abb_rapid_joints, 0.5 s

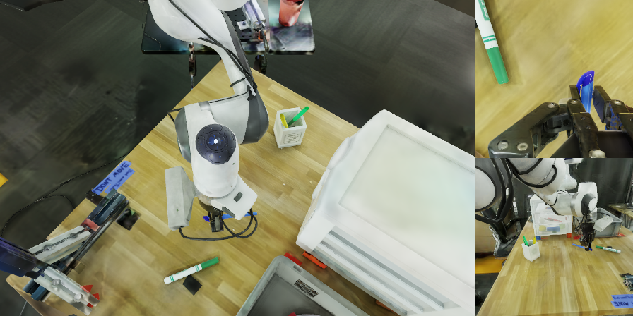R joints -20 67 31 -64 -40 125 -83, 778 -18 47, 6 -7 -100, -99 -14 -5, 16. Camera 1053 33 906, -46 1 -89, 0 100 1
MoveAbsJ [-19.8,66.5,31.0,-64.3,-39.6,125.2,-82.9], vmax, fine, tool0;
g_MoveTo 16.0;

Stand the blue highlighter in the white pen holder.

MoveAbsJ [-13.5,37.4,25.8,-98.3,-55.2,128.5,-62.7], vmax, fine, tool0;
g_MoveTo 0.1;
